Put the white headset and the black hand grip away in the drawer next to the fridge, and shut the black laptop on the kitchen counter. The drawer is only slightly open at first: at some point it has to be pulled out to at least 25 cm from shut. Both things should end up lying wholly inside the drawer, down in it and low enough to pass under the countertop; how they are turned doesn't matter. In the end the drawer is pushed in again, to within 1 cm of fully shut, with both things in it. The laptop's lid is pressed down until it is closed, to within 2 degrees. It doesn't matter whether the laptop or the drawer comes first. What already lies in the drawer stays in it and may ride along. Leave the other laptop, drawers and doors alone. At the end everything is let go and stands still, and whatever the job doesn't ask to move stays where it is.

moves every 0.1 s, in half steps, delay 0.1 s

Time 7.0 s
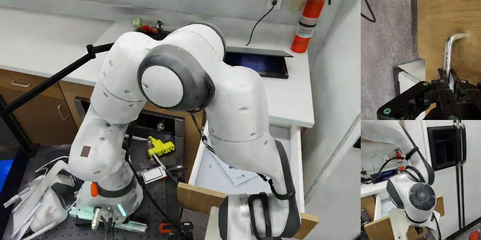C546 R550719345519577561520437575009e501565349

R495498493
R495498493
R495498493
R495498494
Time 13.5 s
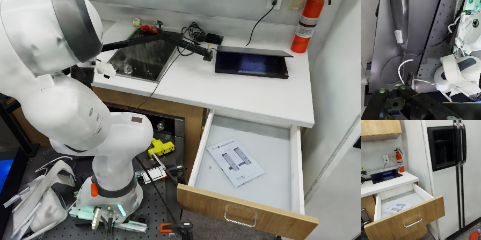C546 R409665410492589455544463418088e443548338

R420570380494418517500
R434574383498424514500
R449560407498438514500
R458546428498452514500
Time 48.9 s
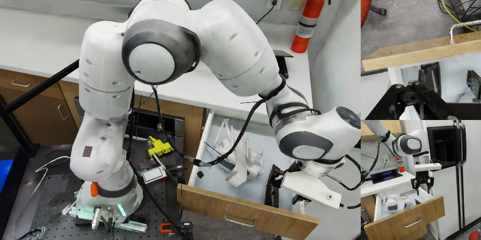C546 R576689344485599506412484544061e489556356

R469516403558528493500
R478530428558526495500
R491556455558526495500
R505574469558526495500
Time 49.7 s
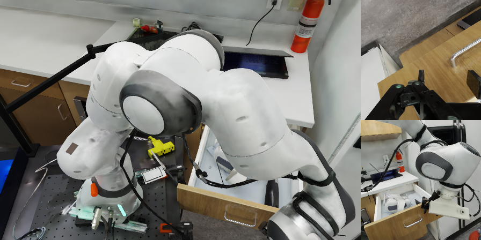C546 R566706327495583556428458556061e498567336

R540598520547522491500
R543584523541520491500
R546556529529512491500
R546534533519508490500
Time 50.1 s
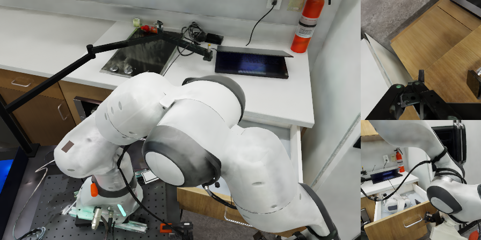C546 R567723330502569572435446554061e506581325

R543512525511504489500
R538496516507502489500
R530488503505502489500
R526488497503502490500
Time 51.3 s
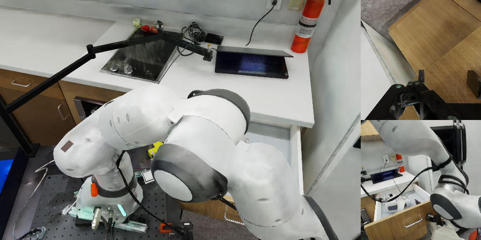C546 R573726334508564576434446552061e509587322

hold
hold
hold
R501502512500498502460
R504502522500498502460
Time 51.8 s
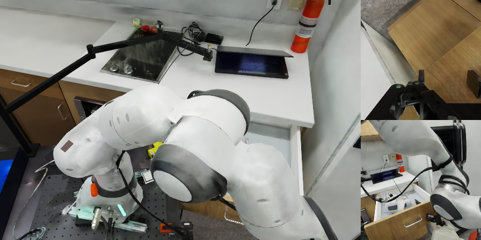C546 R572726334508564577434446552058e509587322

R508502531500500500460
R513502541498500500460
R514504551498500500463
R513506557496500502473
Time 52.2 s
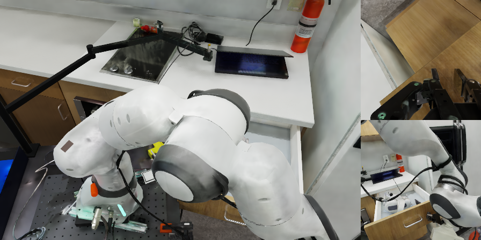C546 R574725337508562578433445551022e509587323

R517508575494500503483
R521508592494500503493
R531506631494502503500
R539502663494502505500
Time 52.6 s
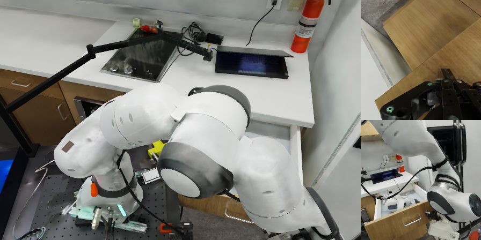C546 R577726346508562578432446550000e511587327

R541500687494502505500
R542498696495500507500
R540496695495502507500
R537496687495502507500
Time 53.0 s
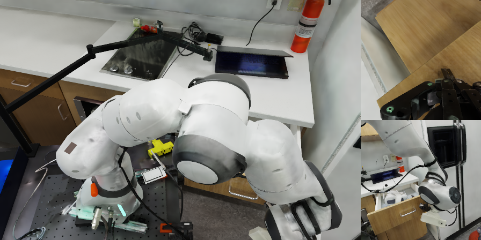C546 R585726371508562578432446550000e515587334

R537498681497502506500
R536500675496504504500
R540502673496504504500
R542504672496504504500
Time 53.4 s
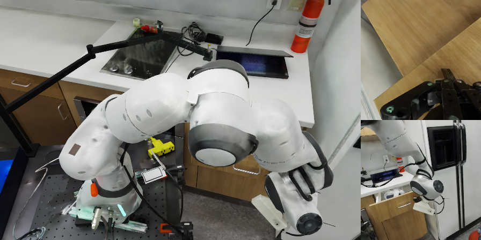C546 R590725393508562578432446550000e518587343

R544506674497502506500
R546506676496502504500
R545508668496504504500
R544508660496504504500
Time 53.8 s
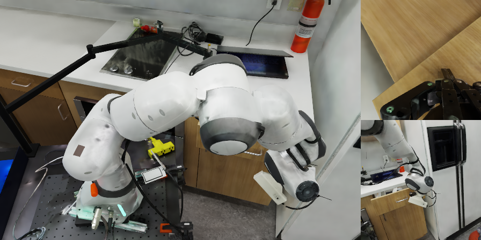C546 R596725416507563577432446550000e521591352

R537508633496504504500
R532508607496504504500
R527508577496506502500
R523510558496506502500
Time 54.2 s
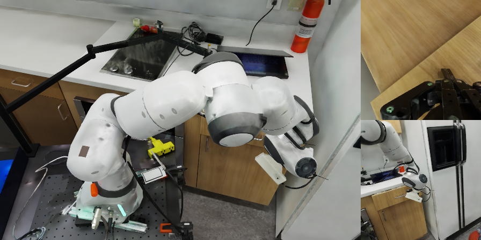C546 R600725436506563578432445549000e524596361

R519510540496506502500
R516510532496506502500
R516508530494506503500
R514506531494504503500e501508530
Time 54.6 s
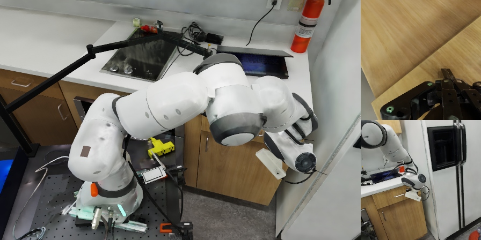C546 R602725440506562578432445549000e525598363

R512506533494504501500
R512506535494504501500
R511504529494504503500
R509504523494506503500
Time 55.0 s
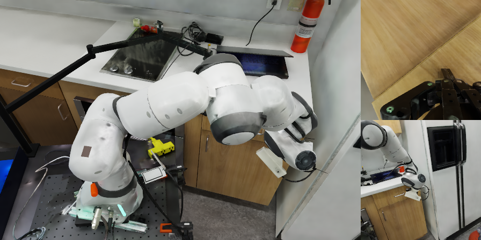C546 R603725442506562578432445549000e525599364

R508504519494506503500
R506504515494504503500
R506504515494504503500
R506504515494504503500
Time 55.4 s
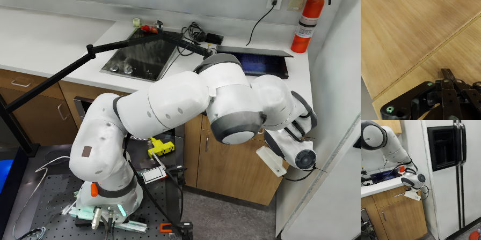C546 R603725442506562578433445549000e525599365

R506504515494504501500
R506504515494504501500
R504502516
R504500516
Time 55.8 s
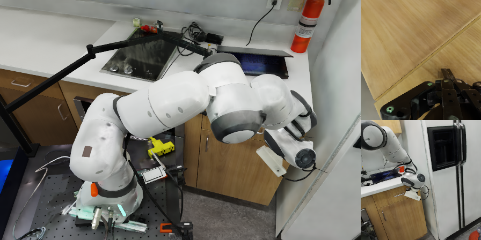C546 R603726442507563577433445550000e525599365

R502500516e499502512
R504500516
R502498516
R502498516
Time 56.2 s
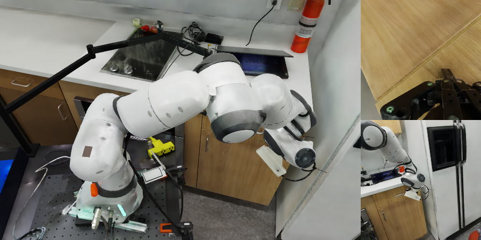C546 R603726442507564577434445551000e525599365

R502498516
R496494502
R493492489
R483484454
R473474421
R464462393
R454448378
R450420397
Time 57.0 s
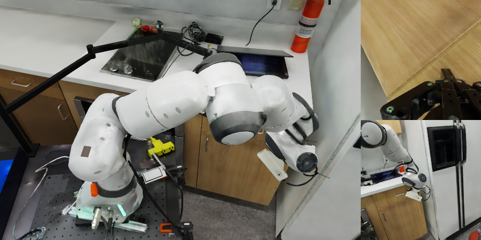C546 R604725435509564576435446553000e524596362

R449400419
R450376453500494500500
R453362475498492500500
R455340491496494502500
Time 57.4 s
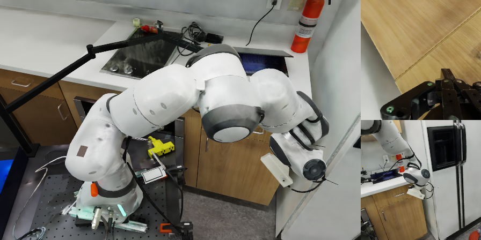C546 R603711425510562577434446552000e518585357

R457324495496494504500
R458322507494496505500
R457326515493496505500
R457350545493496505500
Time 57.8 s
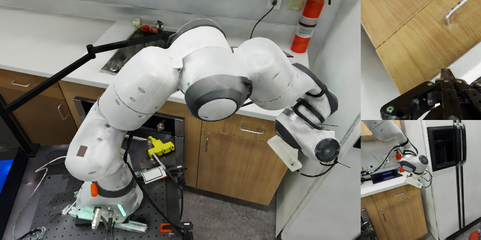C546 R605685428510561579434445551000e509572359

R460372571491494505500
R463408601491494505500
R471434620491496505500
R485458635493498505500
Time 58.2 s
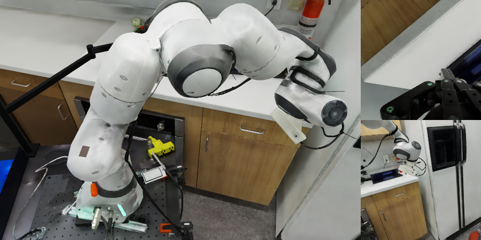C546 R602668441509561579433445550000e501564364

R500472643492500503500
R511480650492500501500
R520486655492500501500
R526490658494500501500
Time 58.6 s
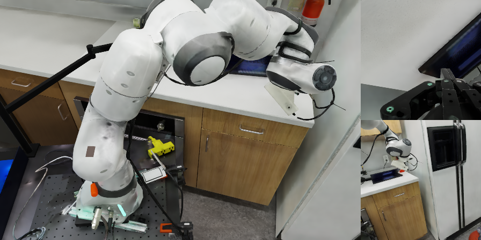C546 R600660466507562578434444550000e501565372

R532490659
R536490661
R540488660
R542488658496504498500
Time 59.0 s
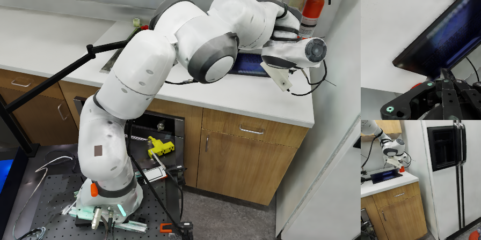C546 R601655492505563578434444550000e505572383

R544490654496504496500
R543496634496504496500
R543502616496504496500
R542530584
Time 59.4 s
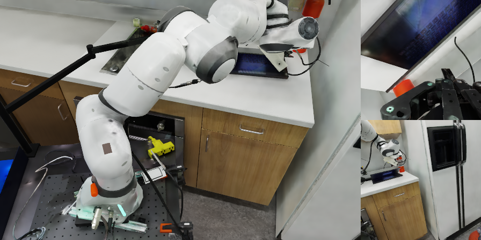C546 R603651518506563577434444550000e508585397

R537554560
R531582527
R526598501
R524604485
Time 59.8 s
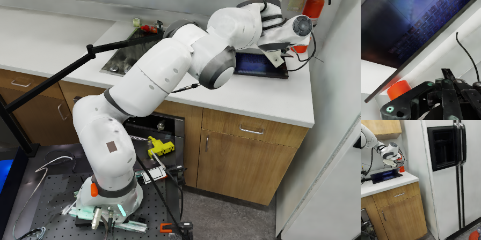C546 R605660527506563577435444551000e510596404

R522604477
R520598478497498494500
R516598478
R514580480
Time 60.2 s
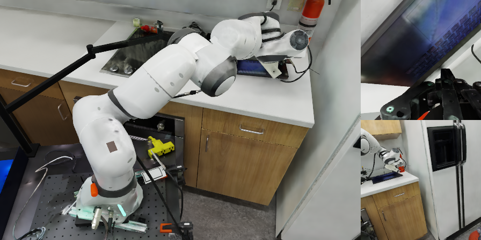C546 R606672525506565576435445552000e512602405

R512564483
R512548485
R513538486
R513536486
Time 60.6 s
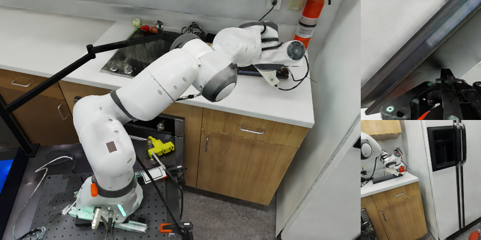C546 R606681524506565576435445552000e513606406

R513536486
R512536485
R510536485
R508536483
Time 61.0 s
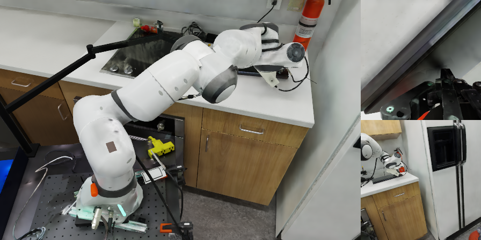C546 R606682525506564577435445551000e514607406

R508536483
R508536481
R508536481
R508536481
R508536481
R506522479498500496540
R505508477498500496540
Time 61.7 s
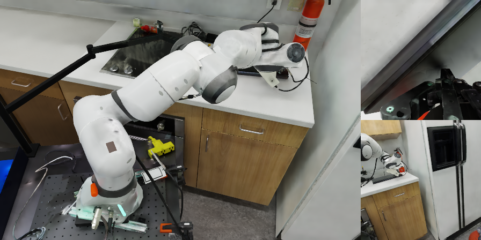C546 R606681525506564577435444551002e514608406

R505474471498500496540
R502446464496500496540
R499420454496500498540
R490402447496498498540
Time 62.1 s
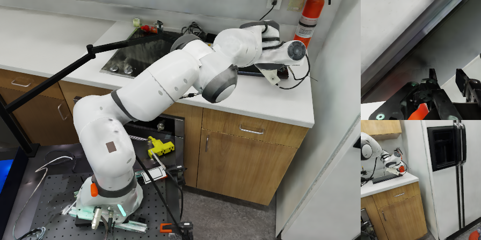C546 R607677525508562578434445551037e514605405

R480408426494498501540
R467422407493498505536
R456442376493498507527
R445452355493496505517
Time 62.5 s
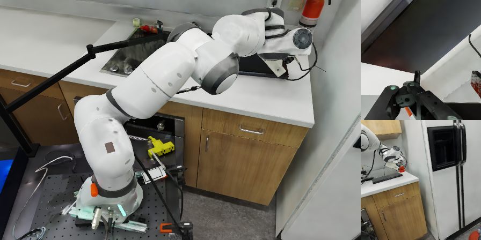C546 R609661519510561578434445552080e511593399

R438460346492494503508
R432462343492494503500
R433470367492494503500
R435480389492494501500
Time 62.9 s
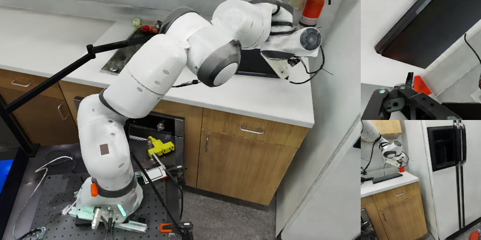C546 R607655504510561578435444552088e509580391

R443492422492492501500
R452502447494492501500
R460506464494494501500
R469506471496494498500
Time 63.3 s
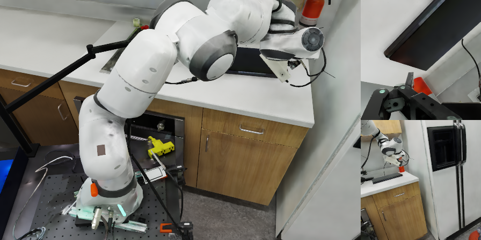C546 R602652496509563577435445552088e505573385

R473504473496494498500
R479502472
R481500474
R484502482
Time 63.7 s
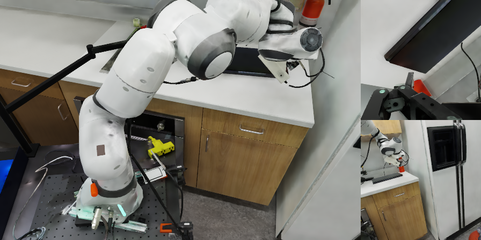C546 R600652494508564577434446552088e504571384

R489502489
R494504497
R498502502
R500502504
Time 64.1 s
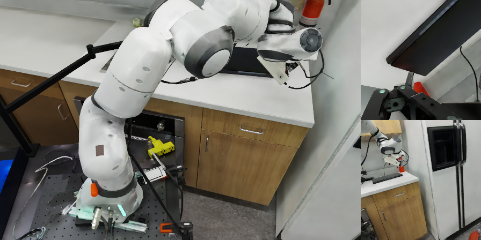C546 R598652492507565576433446552088e502569383

R505500506
R504500504
R504500504
R504500504
R504500504
R504500504
R504500504
R504500504
R504500504
R504500504
R504500504
R504502504
R504502504
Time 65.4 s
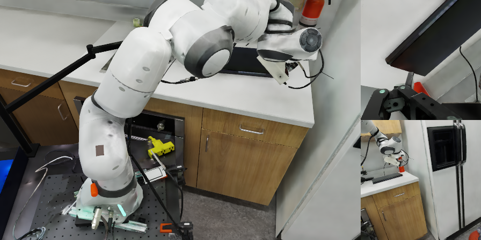C546 R598652492507564576433446552088e502569383

R502504504
R502504502
hold
hold
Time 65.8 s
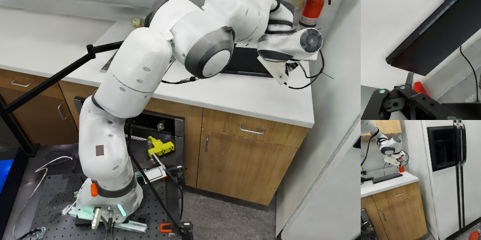C546 R599653492507564576434446552088e503569383

hold
hold
hold
hold
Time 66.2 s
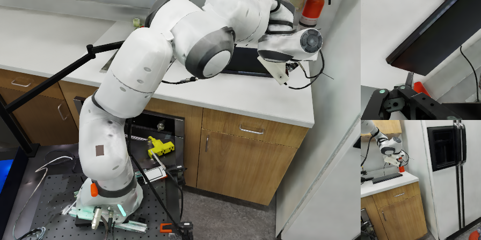C546 R599653492507564576434446552088e503570383

hold
hold
hold
hold
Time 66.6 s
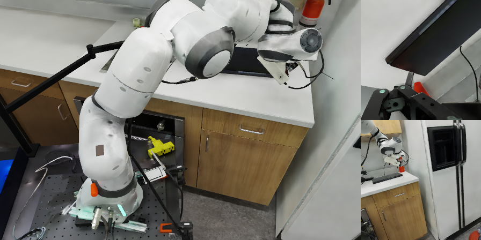C546 R599653492507564576434446552088e503570383

hold
hold
hold
hold
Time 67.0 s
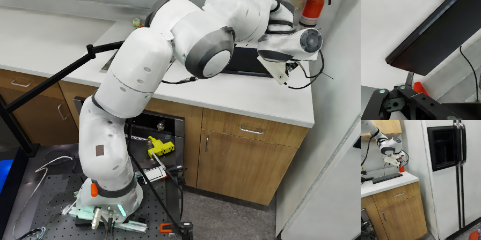C546 R599653492507564576434446552088e503570383

done
